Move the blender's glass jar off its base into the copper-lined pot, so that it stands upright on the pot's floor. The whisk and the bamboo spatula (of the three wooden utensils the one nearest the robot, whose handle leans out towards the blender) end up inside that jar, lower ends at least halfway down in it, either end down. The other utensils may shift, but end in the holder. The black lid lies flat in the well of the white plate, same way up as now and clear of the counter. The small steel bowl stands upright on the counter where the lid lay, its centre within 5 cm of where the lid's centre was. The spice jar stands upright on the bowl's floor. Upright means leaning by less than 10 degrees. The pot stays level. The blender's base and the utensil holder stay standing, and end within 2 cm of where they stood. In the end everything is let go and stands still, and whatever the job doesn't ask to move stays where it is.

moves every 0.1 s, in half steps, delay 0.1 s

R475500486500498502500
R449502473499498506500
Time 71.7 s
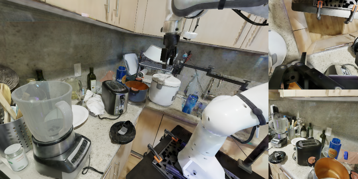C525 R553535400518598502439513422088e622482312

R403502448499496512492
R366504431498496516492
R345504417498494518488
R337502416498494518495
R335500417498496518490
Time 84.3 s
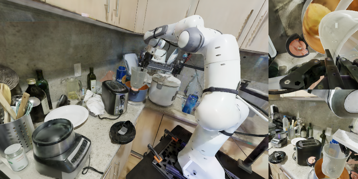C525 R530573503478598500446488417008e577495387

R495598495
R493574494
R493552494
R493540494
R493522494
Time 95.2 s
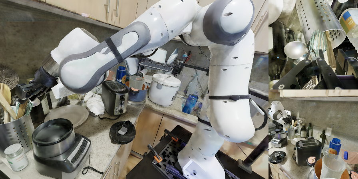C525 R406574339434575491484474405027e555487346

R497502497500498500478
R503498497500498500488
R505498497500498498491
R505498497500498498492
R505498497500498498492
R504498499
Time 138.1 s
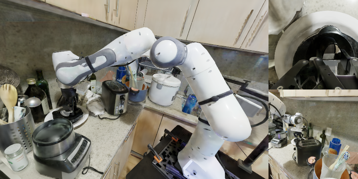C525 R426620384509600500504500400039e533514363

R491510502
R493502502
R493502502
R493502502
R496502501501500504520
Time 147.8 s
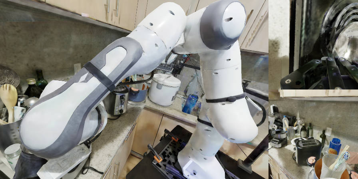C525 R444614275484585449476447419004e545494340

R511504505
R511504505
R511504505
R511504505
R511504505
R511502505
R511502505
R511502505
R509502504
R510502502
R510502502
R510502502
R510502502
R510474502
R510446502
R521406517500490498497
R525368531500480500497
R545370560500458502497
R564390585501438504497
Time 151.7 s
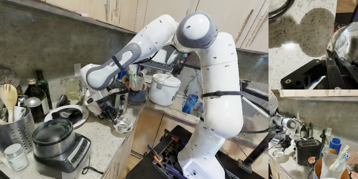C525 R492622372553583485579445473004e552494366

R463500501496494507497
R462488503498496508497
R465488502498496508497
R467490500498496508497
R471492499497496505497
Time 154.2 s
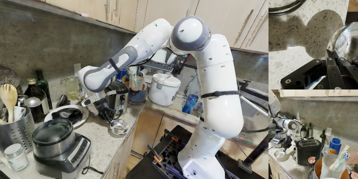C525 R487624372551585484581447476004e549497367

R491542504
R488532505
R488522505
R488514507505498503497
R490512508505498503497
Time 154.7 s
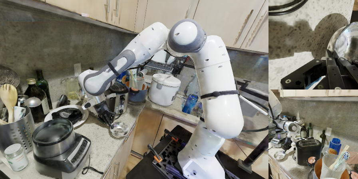C525 R487629371552584483580445476004e547500368

R492510506
R497510505504500501519
R499506504502500500519
R500504502502502500517
R500502502502502500508
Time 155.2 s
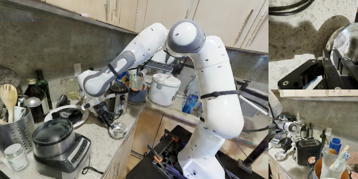C525 R486630372551585484581447477018e547500369

hold
hold
hold
hold
hold
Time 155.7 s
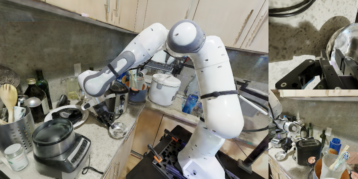C525 R486630372551585485581447476022e547500368

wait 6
R489476503
R474454506
R452412501503510505500
R438376493504522507500
R435354470507540514500
R440342451509554521500
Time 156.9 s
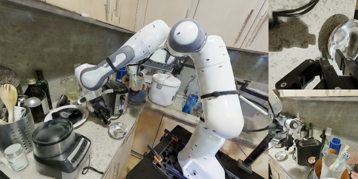C525 R478621374546587484582451469022e548498367

R449342438510562525500
R456346434512566526500
R457360430514570528500
R458370426516570528500
R452388418516570528500
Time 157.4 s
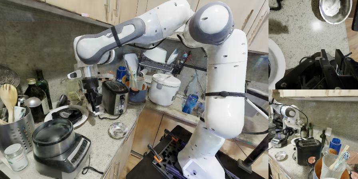C525 R463594364523595478569468435022e558488358

R448402409516570528500
R433424393514566528511
R422440380514564526511
R410464371511558523518
R402482369511554521509
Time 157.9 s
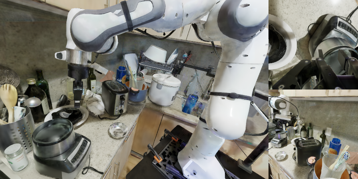C525 R447578346496599484539487409033e566481347

R395494374511552521517
R386500376509550521509
R376520384508548518516
R367540394508546518508
R379584432503532511507
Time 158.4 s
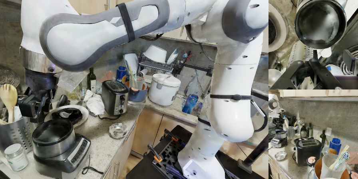C525 R429576321478597497508499400055e558485342

R389620465501520506500
R413620495500510502500
R432604510
R453560509
R470522503
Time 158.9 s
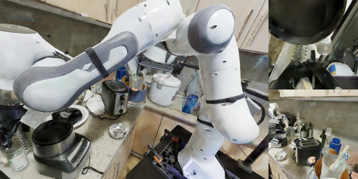C525 R414596315474597500497500400059e542496342

R482496498
R488486497
R492488498
R496492501
R499496504
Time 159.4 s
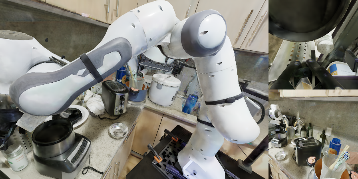C525 R411598315473596500497499400059e539499342

R501500504
R503500503
hold
hold
hold
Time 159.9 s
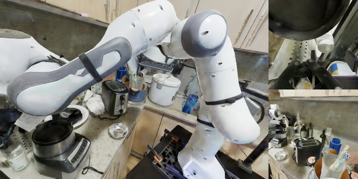C525 R411597315474596501497500400059e539499341

hold
R492522500498510500500
R484544500498518500500
R478562499500518500500
R472574497500514500500
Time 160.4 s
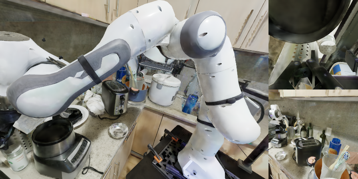C525 R411599316474597502493501400059e538500341

R468572494498508501500
R466568496497504503500
R472544497
R478524499
R482508496
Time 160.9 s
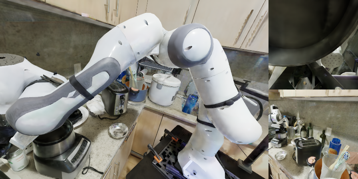C525 R409612316477597505487502401059e532507340

R485500494
R487498495
R491502496
R494504499
R498504500
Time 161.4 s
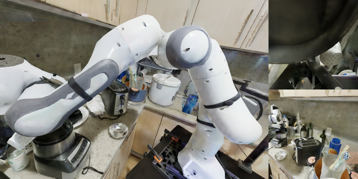C525 R407612315475597504487501401059e532508340

R500502500500500500460
R500500500500500500460
R500500500500500500460
R500500500500500500460
R502500500500500500460
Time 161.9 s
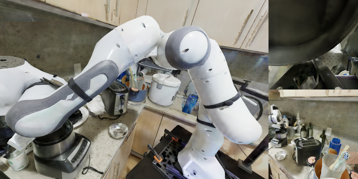C525 R406613315474597504487500401042e531508340

R502500500500500500460
R502500500500500500460
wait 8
R504472501
R506444499
R511392498
R519344496
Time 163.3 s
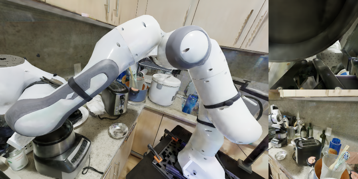C525 R406610315473596504487500401041e533507339

R537314492
R552302488498498493490
R572306493498496493490
R583318497498496493490
R616368530498496493490
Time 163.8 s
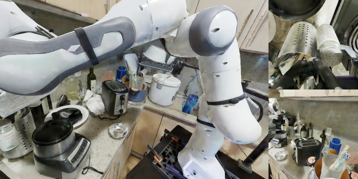C525 R409578314472596505484501401041e543496338

R646416560498496493490
R672466589498498491490
R686492607500500492490
R690502607
R693504606500500498490
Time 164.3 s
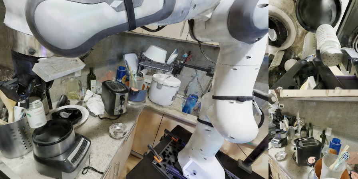C525 R429564327474597505482500402041e563482339

R691504604
R691506604502500500490
R688516601
R684528598500500502490
R678548590
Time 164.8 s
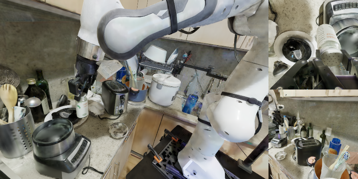C525 R455566346476597506479501402041e587475335

R671562582
R663578574499496504490
R656590568501494504490
R633608555501494504490
R611622543499494504490
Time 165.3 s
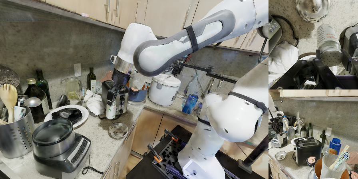C525 R486581365477597506478501403041e607475331

R572612524499494504490
R542596512499496504490
R518558504
R505530503
R501510502
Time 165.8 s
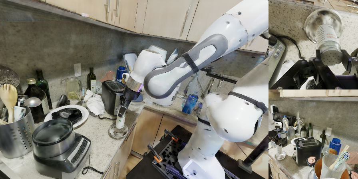C525 R497599369475597506478501403041e607475332

hold
hold
hold
hold
hold
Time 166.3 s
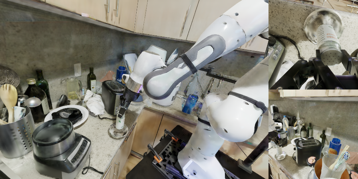C525 R497600369475597505479500402041e606475332

hold
hold
hold
hold
hold
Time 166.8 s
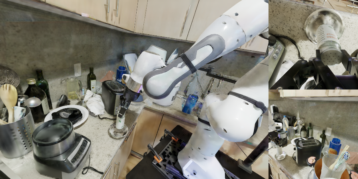C525 R497600369475597505480500402041e606475332

hold
hold
R500518500
R499538498
R499552498
R497562497
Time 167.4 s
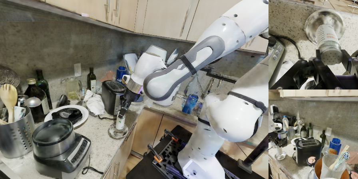C525 R498601369474596506479500402041e605475332

R494562499
R492562498
R490546498
R491530496
R491518496
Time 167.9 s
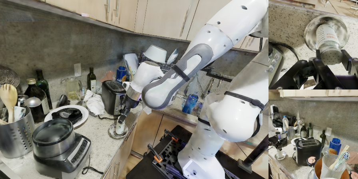C525 R498610369474596506479501402041e597474335

R491508496
R489506495
R491506496
R491506496
R490504498
R492502500498498500529
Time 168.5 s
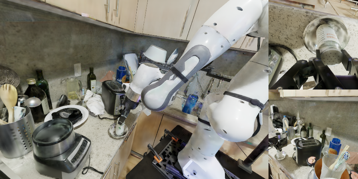C525 R498612369474596506479500402041e595474336

R494500501500498500529
R498500501500500500529
R501500502500500498522
R504502501500500498514
R504502501500500498505
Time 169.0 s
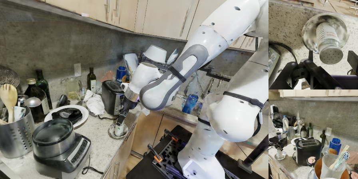C525 R496612369474596505480500402068e594474337

R504502501
R504502501
R504500501
hold
hold
hold
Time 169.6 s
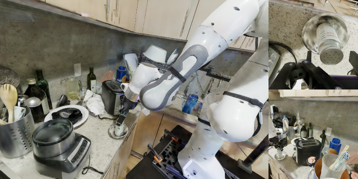C525 R497612369474596506481500402071e594474337

hold
hold
hold
hold
hold
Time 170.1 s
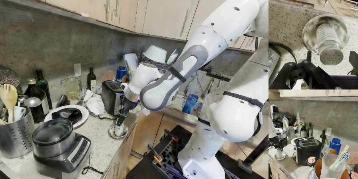C525 R497612369475597505480500402071e594474337

R506478499
R511458498
R517418496
R522384495
R522360495
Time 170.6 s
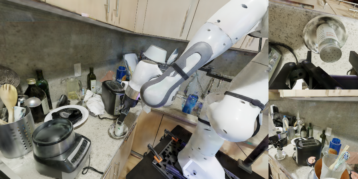C525 R498609369476597505480500402071e597474335

R520350494
R517374496
R515400495
R511442497
R507474498
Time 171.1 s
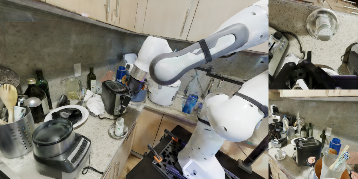C525 R500584368475597506480501402071e619478326

R502492499
hold
hold
hold
hold
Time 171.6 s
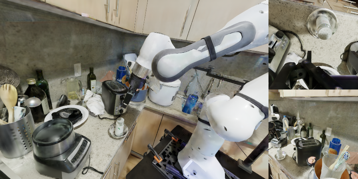C525 R501582368475597506480501402071e622479325

hold
hold
hold
hold
hold
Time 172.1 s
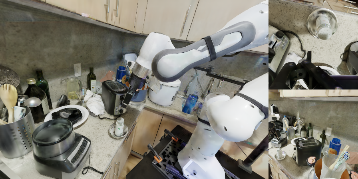C525 R501582368475597506480501402071e622479325

hold
hold
hold
hold
hold
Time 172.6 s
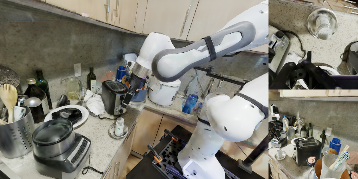C525 R501582368475597506480501402071e622479325

done
